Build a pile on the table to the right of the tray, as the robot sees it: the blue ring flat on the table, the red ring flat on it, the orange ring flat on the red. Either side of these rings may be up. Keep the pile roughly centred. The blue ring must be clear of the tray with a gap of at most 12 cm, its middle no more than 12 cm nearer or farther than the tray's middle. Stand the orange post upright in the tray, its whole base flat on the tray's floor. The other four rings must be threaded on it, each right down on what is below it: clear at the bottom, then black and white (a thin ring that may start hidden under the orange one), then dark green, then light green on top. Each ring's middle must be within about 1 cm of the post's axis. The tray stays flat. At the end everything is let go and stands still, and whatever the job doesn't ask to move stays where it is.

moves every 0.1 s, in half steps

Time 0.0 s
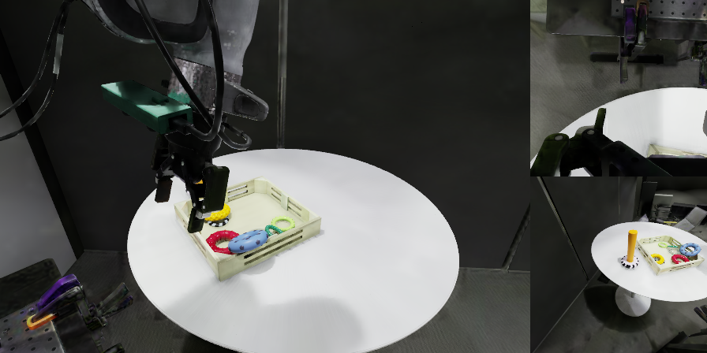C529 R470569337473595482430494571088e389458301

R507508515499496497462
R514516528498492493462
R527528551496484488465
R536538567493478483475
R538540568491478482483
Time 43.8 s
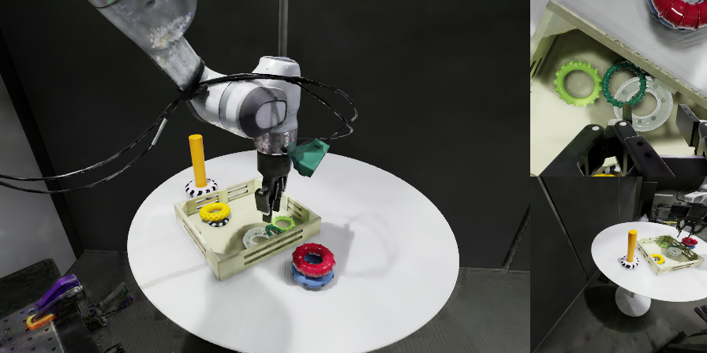C529 R506608395497600500459499409047e437480323

R440498545503506492500
R432500551504506493500
R447500543504506493500
R445500544504506493500
R442500546504506493500
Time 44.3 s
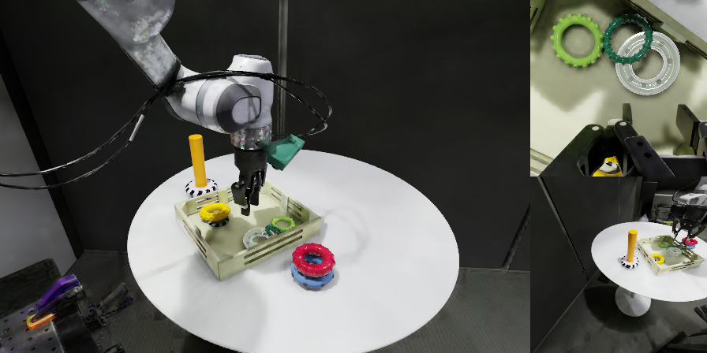C529 R493609402497600500459498409047e433477326

R433502553504506493500
R447502545504506493500
R445502549504506493500
R443502550504506493500
R434504556504506493500
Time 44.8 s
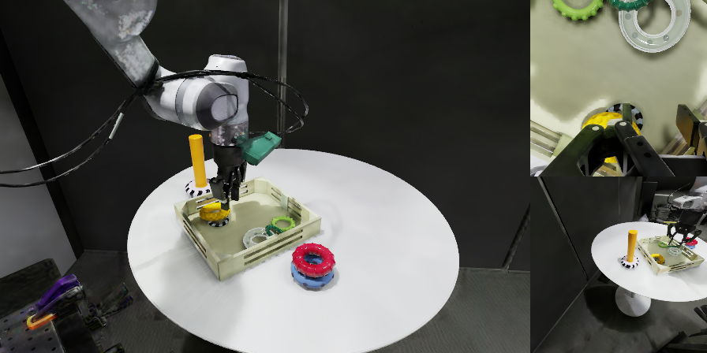C529 R480610409497600499458498409047e429476329

R450502546504506493500
R453502545504504493500
R460502543504504493500
R462504542504506493500
R467504540504506493500
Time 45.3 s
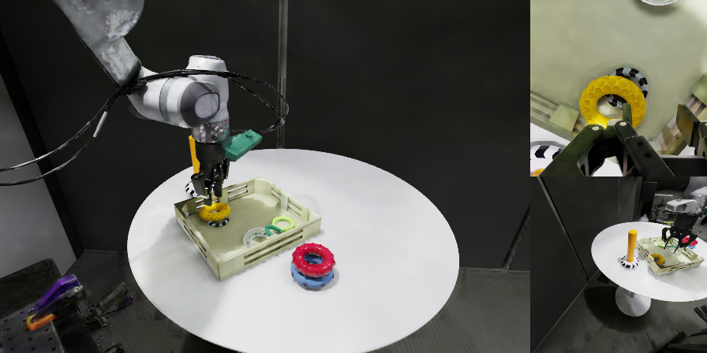C529 R468611415496600498458497409047e426475332

R475506536504504493500
R483510532505504491500
R490510530505504491500
R493512527505504491500
R497512527505504491500
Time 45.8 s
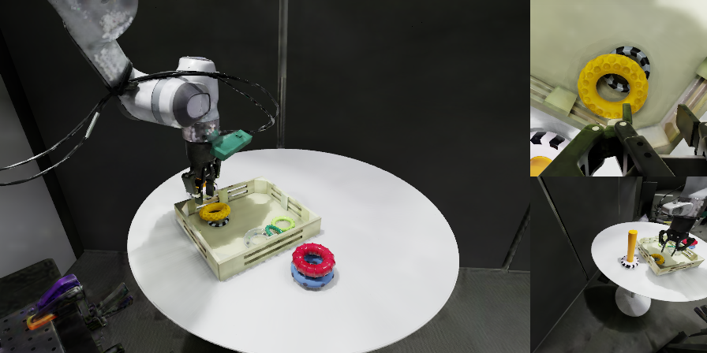C529 R463612418496600498458497410047e425475334

R504516525505504491500
R509522522505504491500
R514526522507502492500
R514524520506502494500
R516522520506502494500
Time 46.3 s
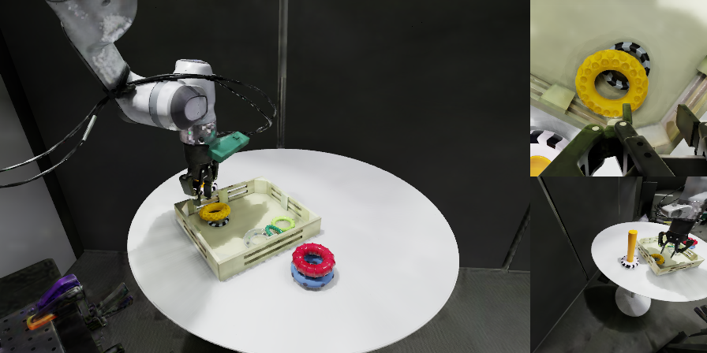C529 R461613418497600498457497410047e425476334

R516518522504502493500
R518514523504502493500
R518514523504502493500
R518512523506504494500
R514512522504504495500
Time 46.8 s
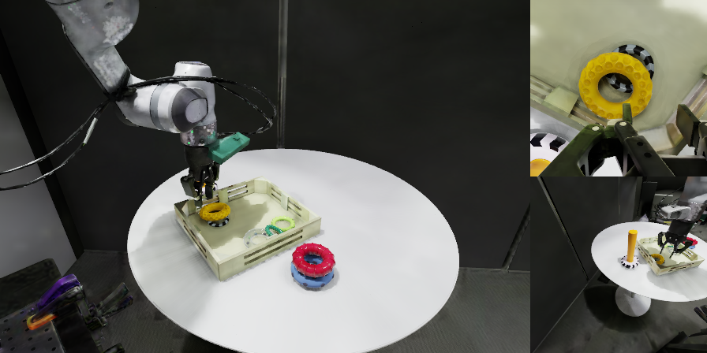C529 R462614419499600500457499410047e425476335

R509510516
R506504513
R506500508
R503498503
hold
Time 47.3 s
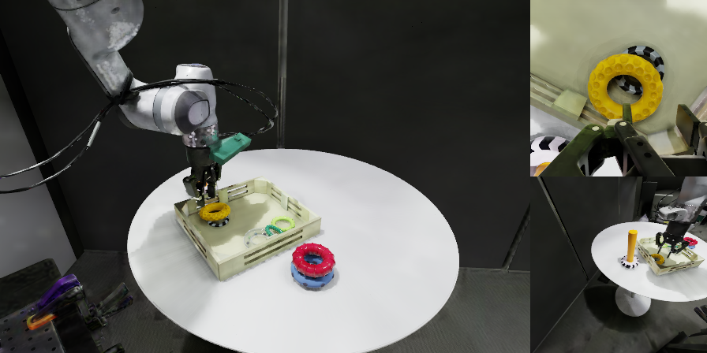C529 R464615421500600500456500410047e426478336

hold
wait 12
R498508495497498497500
R495516490491498495500
R495532490484500490500
R496544492480500489500
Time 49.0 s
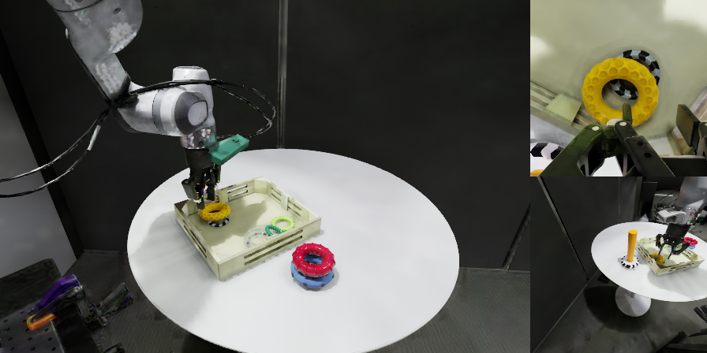C529 R463617420502600498457499410047e426478337

R496544499482500490500
R502542505487502494500
R508536507491502497500
R513532505492502497500
R513530505494502498500
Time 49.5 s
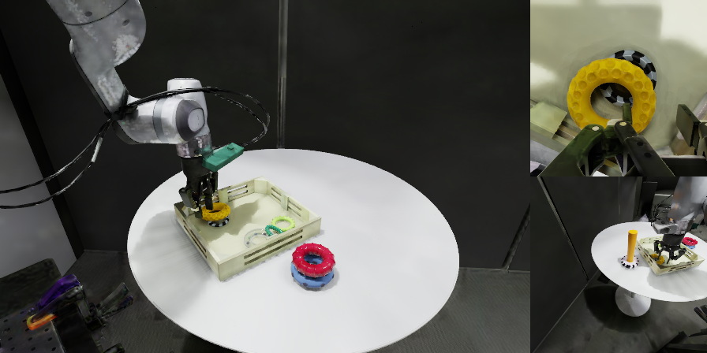C529 R462624418507599490456494410047e426481342

R511528506
R508520507
R508520509
R509520510
R509520510
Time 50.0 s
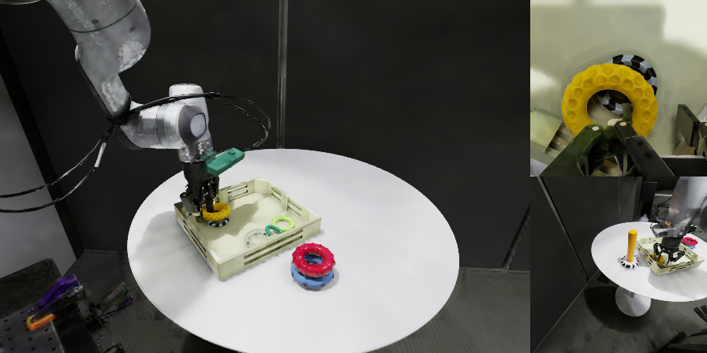C529 R462627417507599488456492411047e427483344

R507516511
R507512511
R506508513
R506508513
R506508513
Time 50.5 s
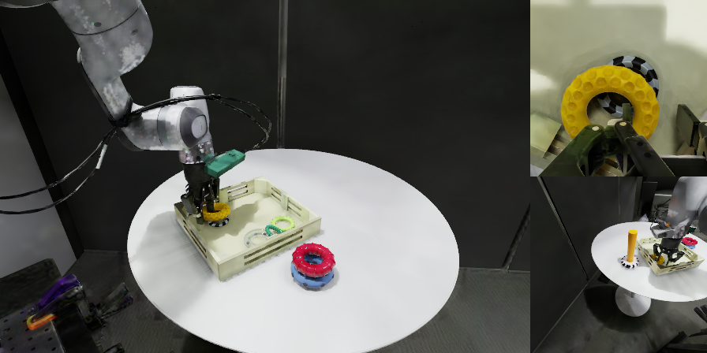C529 R463628417507599488456492411047e427484344

R505508510
R504506508
R502504505
hold
hold
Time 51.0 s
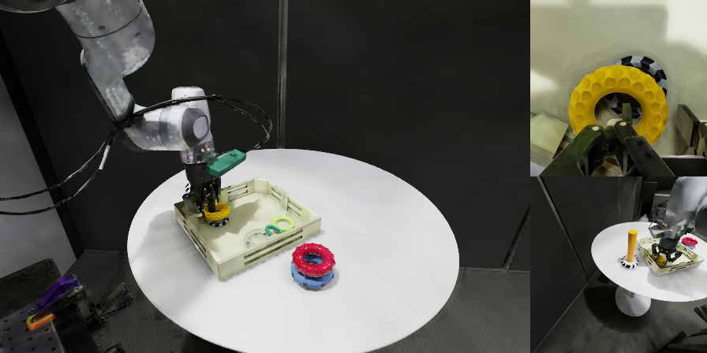C529 R463629419507599488456493411047e428485345

hold
hold
R499502497498500499460
R499502497498500499460
R499502496498500499460
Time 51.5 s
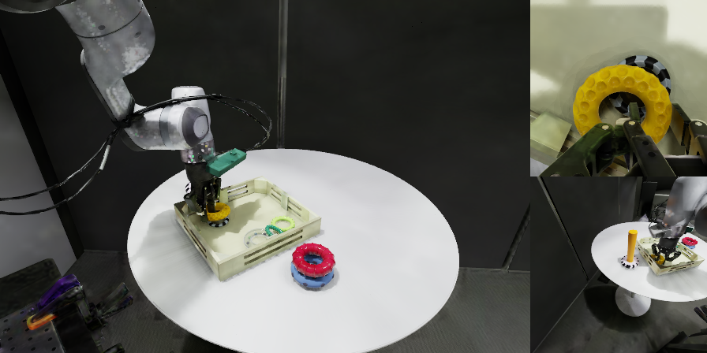C529 R464628420508599489456493411030e428485345

R496504492497500501466
R497504490497500501475
R497504490497500501484
R496504492497500501484
R496504492497500501484
R496504492
R496504492
R496504492
R496504492
R499488489
R503472484
R525452464
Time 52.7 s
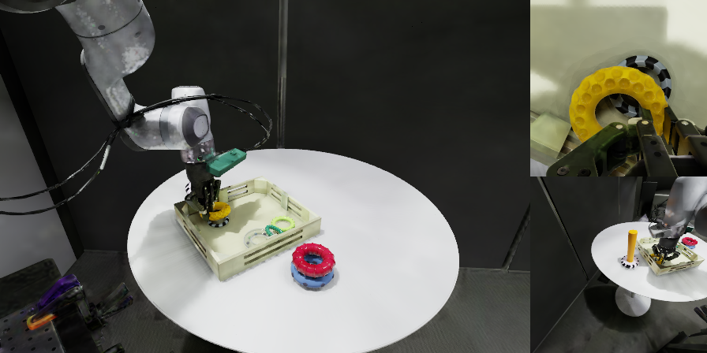C529 R464628419508599488456493411016e427485345

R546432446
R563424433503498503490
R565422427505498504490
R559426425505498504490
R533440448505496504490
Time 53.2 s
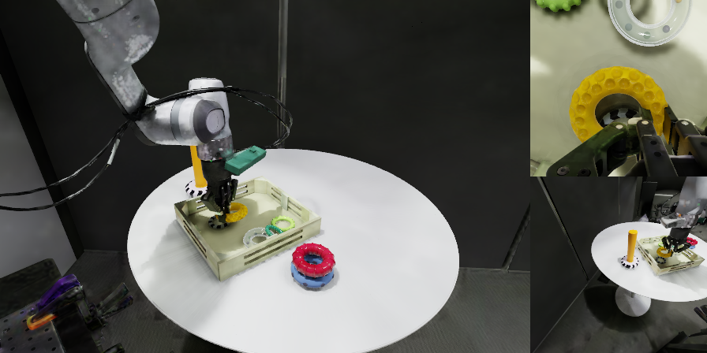C529 R478621408508599487454492411013e429480338

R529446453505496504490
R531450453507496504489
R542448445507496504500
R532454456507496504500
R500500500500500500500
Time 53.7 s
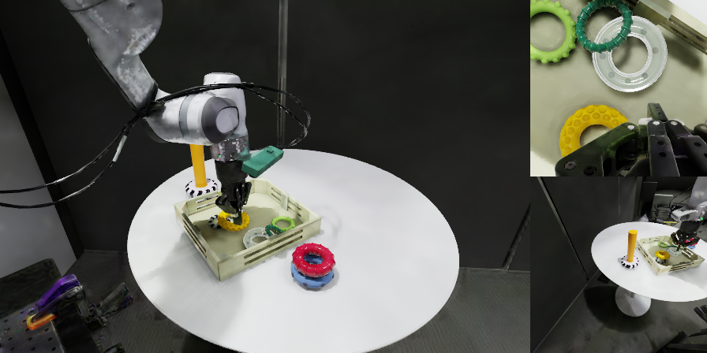C529 R487617399507599488454492411000e429478333

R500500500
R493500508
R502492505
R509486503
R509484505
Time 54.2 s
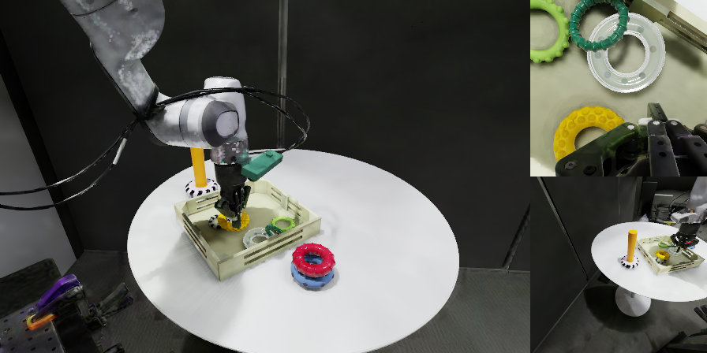C529 R486619398506599487454491412000e430479333

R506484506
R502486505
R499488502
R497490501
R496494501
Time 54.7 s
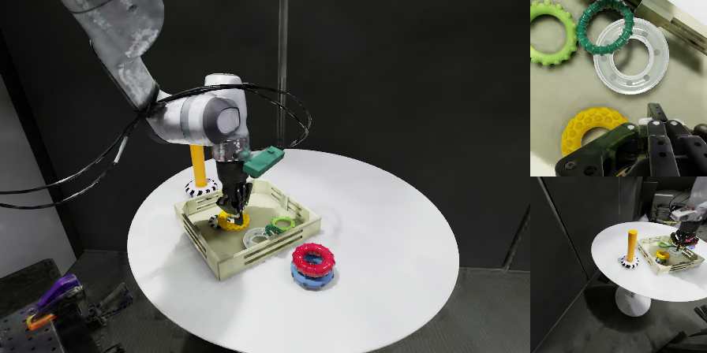C529 R487618399507599488454492411000e430478333

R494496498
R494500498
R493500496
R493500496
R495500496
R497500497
